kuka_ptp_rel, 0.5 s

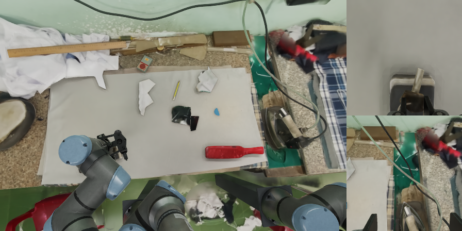R joints -73 -53 -112 -77 81 15, 376 -371 435, 50 -1 -87, -1 -100 1, 88. L joints -46 -72 -144 -55 90 117, 295 407 84, 0 0 -100, -95 -30 1, 24. Camera 268 184 850, 21 -6 -98, -8 -100 4

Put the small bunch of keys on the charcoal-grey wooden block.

L: PTP_REL {A1 0.62, A2 -4.88, A3 -2.69, A4 7.61, A5 0.00, A6 0.60}
L: GRIP(0.0)
